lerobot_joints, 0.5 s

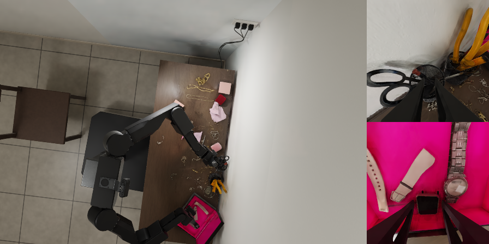R joints -50 28 65 -81 -75 -80 66, 485 -220 37, 8 -5 -100, -57 -82 -1, 53. L joints 65 -37 -96 78 76 15 -1, 608 146 121, 79 -44 -42, -51 -86 -6, 21. Camera 283 426 2003, 3 -3 -100, 98 20 2
{"right_j1.pos": -49.8, "right_j2.pos": 28.2, "right_j3.pos": 65.4, "right_j4.pos": -80.7, "right_j5.pos": -74.5, "right_j6.pos": -79.9, "right_j7.pos": 65.5, "right_grip.pos": 53, "left_j1.pos": 65.0, "left_j2.pos": -36.5, "left_j3.pos": -95.7, "left_j4.pos": 78.2, "left_j5.pos": 75.9, "left_j6.pos": 15.1, "left_j7.pos": -1.2, "left_grip.pos": 21}

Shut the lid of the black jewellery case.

{"right_j1.pos": -50.9, "right_j2.pos": 28.8, "right_j3.pos": 66.0, "right_j4.pos": -81.7, "right_j5.pos": -73.8, "right_j6.pos": -80.5, "right_j7.pos": 67.6, "right_grip.pos": 55, "left_j1.pos": 65.5, "left_j2.pos": -37.9, "left_j3.pos": -95.6, "left_j4.pos": 80.6, "left_j5.pos": 75.9, "left_j6.pos": 16.3, "left_j7.pos": -2.0, "left_grip.pos": 22}
